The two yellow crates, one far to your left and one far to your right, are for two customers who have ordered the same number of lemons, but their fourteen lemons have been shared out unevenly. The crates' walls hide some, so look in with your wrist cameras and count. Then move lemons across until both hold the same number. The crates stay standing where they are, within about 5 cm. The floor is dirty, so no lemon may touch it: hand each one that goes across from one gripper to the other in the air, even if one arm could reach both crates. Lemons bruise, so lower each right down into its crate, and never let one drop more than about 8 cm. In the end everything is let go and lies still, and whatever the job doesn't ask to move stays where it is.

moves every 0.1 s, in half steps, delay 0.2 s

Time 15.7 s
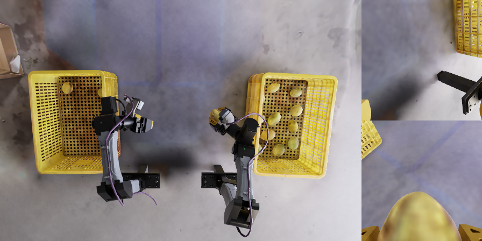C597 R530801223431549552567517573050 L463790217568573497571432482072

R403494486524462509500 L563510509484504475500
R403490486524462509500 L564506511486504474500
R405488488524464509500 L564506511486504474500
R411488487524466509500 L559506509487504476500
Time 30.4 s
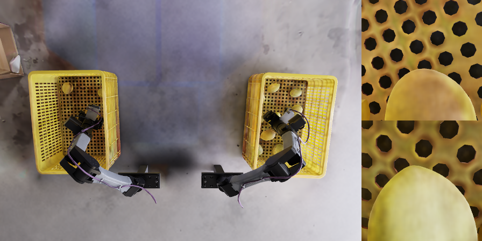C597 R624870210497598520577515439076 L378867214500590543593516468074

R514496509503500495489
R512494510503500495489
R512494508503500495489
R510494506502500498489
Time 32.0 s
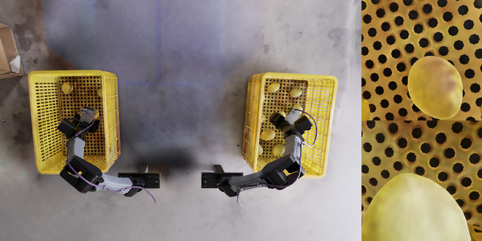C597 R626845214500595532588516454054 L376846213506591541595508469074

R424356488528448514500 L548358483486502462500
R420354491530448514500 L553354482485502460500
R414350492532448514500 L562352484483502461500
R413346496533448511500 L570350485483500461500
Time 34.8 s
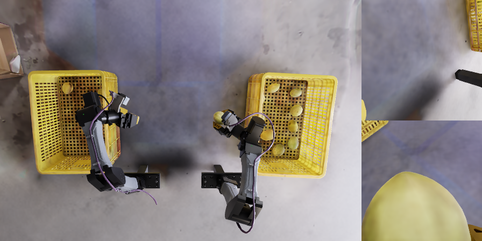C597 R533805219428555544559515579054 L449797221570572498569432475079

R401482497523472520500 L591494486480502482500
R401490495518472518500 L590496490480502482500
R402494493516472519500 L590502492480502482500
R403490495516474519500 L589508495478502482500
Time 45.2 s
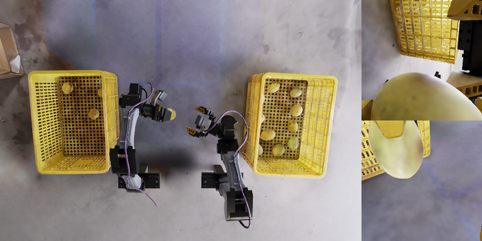C597 R511802217416540536543509590081 L485803221590540483539408494066

R567484477476526503500 L407464467513496530500
R565486480477526505500 L412474462508496529500
R567488479476528503500 L409478457506494529500
R567490479474528504500 L408480453505494532500
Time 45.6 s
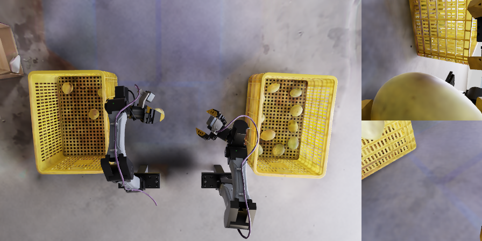C597 R523799216422543545556517581081 L472798221586551491550414489066

R564490482476528503500 L414480455504496530500
R566486483478528503500 L412480454504496530500
R569482487480528502500 L410482452504496530500
R566476492482528502500 L414482451504496530500
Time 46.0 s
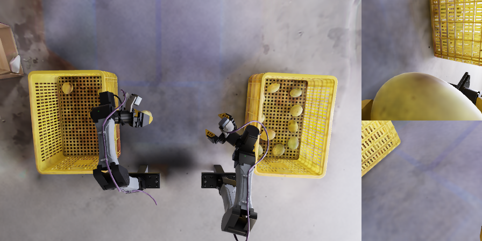C597 R536800212430549552569529566081 L457796218579561499561421488066

R569472495485528499500 L411482450504496530500
R571472495485528499500 L413482447503496530500
R569474495485526499500 L419484448502496528500
R570474493485528499500 L415484449503496530500
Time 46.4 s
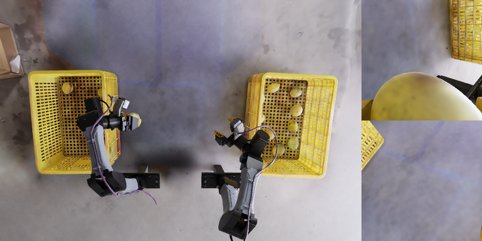C597 R548799211439555558579536549081 L443795215572570506570429489066

R572476492485528499500 L413482447503496532500
R568478491485526499500 L417482451503496530500
R570480491483526498500 L413482449503496530500
R572484490482528500500 L412482452503496532500
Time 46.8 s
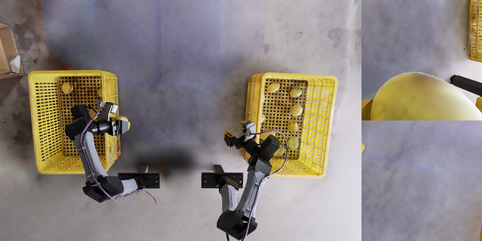C597 R558798209448559562586539534081 L432795212565576510576436491066

R569488489482528500500 L414480455503498532500
R571494488480528502500 L412482456503498532500
R573496488480530502500 L410484454501498534500
R570494491480528502500 L414486453501498533500
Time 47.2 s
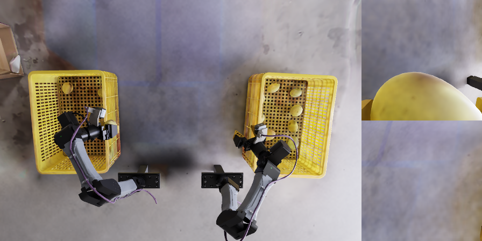C597 R569797207459565564590540518081 L420795208556581514583444493066

R571496488480530502500 L412492454499498533500
R575498488480532502500 L408498455499500535500
R571502487482530502500 L413502458499500533500
R571506487480532502500 L411518458498500535500
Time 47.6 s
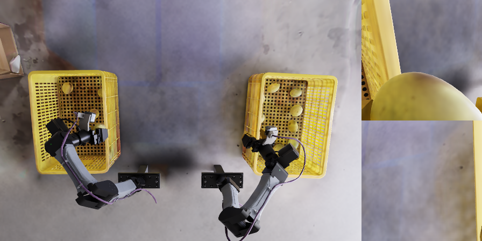C597 R581798205469571563591541499081 L408796203548586516588452495066

R573508486480532502500 L409530460496500538500
R571506487482532502500 L414536464496500536500
R573510486480532500500 L420554460493500534500
R572516484480534500500 L427570457491498533500
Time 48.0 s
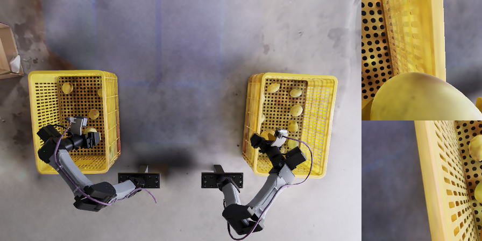C597 R592801201479578559589541478081 L395799199535592518593465497066

R569516487482532500500 L433574457488498531500
R568522485482534500500 L434578461488498531500
R571524487481534498500 L433582466489498533500
R569522489483532496500 L439584466488498531500
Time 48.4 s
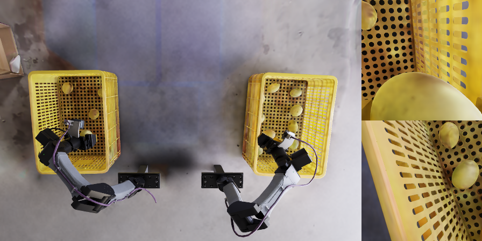C597 R600807197486584552582539459081 L389809194527595516596473498066

R572528490482534494500 L443590463487498534500
R574534492484534491500 L443592465487498536500
R572532494485534489500 L446586467487498534500
R569540495483534489500 L446590469487496536500
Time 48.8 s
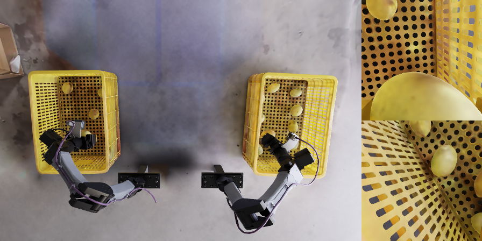C597 R605812194490589544575536445081 L386820191519597513598481499066

R564546494483536487500 L446592469487496536500
R556550494483534489500 L452586468487496536500
R547558492481534490500 L452588469486494538500
R536570488479536490500 L452588469486494540500
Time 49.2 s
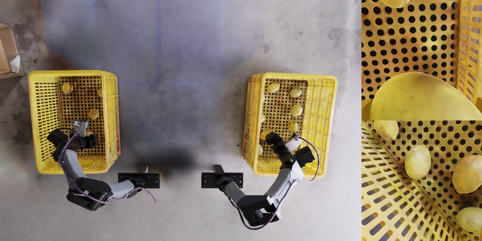C597 R613821191500594535565527429081 L383835188509599509600491499066

R530570487479534490500 L453582473488494537500
R525572491479534490500 L456584475488492537500
R524568497479532488500 L456578479488492539500
R520566500481530488500 L459574480488492539500
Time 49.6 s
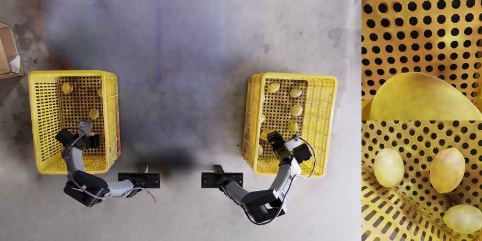C597 R615832188505597523552517416081 L381848185500600505600500499066

R518548500487524488500 L462550484491492535500
R518540500489520488500 L463540488494492530500
R517534504489518488500 L463532490495492526500
R513536505490516490500 L471534488494492520500
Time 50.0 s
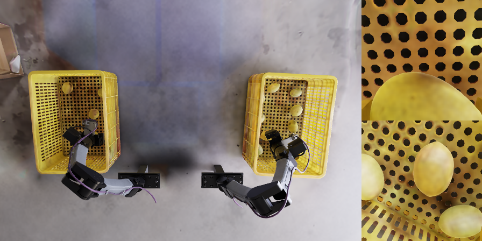C597 R615839186508599515544510411081 L381857184493600503600507499066

R509534504490514492500 L478532484492492518500
R509528502492512492500 L480526484493492516500
R509524502492510492500 L478522484493492516500
R507524503492510493500 L478520484493492516500
